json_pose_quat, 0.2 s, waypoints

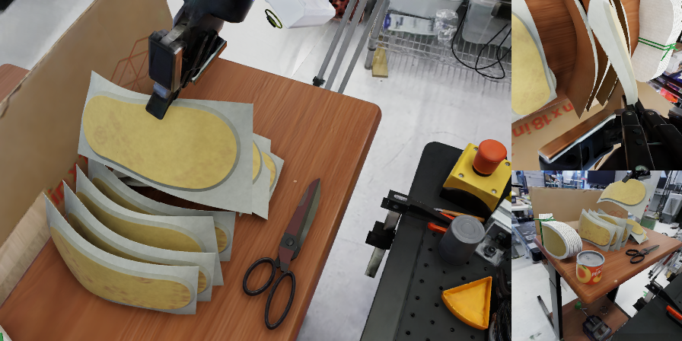R 617 16 220, 27 57 -78, -1 81 59, 5. Camera 363 353 670, 23 -54 -81, -92 -40 0
{"arm": {"position": [0.617, 0.016, 0.220], "rotation": [0.129, 0.036, 0.942, 0.307], "gripper": 0.005}}

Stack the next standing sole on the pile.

{"arm": {"position": [0.626, -0.023, 0.215], "rotation": [0.122, 0.025, 0.932, 0.341], "gripper": 0.000}}
